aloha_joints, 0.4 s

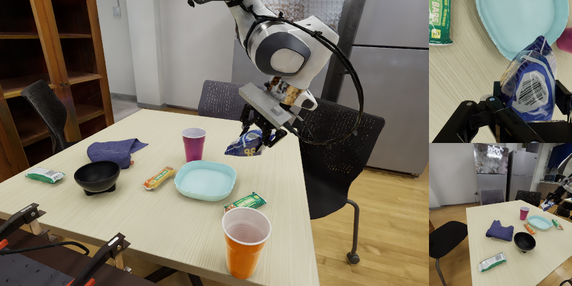R joints -17 47 -14 -90 43 125 -34, 629 -250 148, 15 39 -91, 37 83 41, 61. Camera 6 -339 436, 86 28 -43, 32 -95 4
[-0.297, 0.815, -0.252, -1.579, 0.756, 2.180, -0.592, 0.70]

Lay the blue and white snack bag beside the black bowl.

[-0.231, 0.617, -0.252, -1.869, 0.752, 2.269, -0.686, 0.25]
